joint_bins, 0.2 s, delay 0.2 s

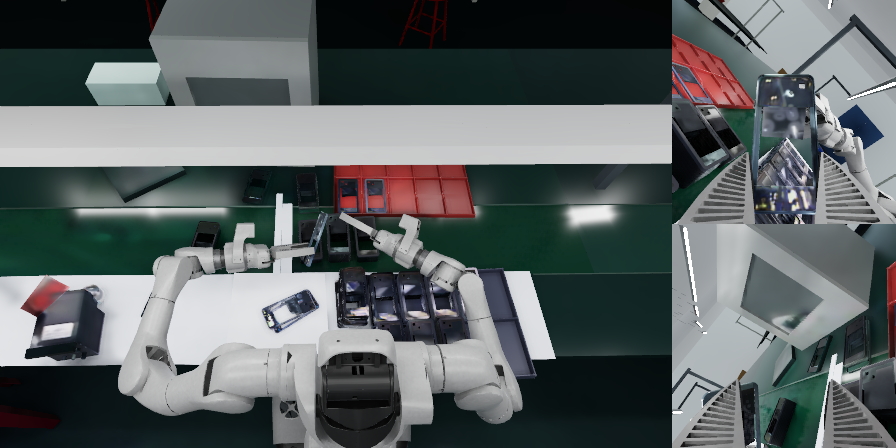R joints -82 -28 6 -123 96 -48 -3, 510 -24 223, 61 78 -12, 34 -39 -86, 91. L joints 77 55 -6 -104 -73 55 -57, 417 108 212, 19 -97 -15, -61 -24 76, 73. Camera -172 48 1279, 53 -2 -85, -2 -100 1

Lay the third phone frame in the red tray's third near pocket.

124 132 125 130 124 131 143 198 131 118 126 128 119 129 136 131
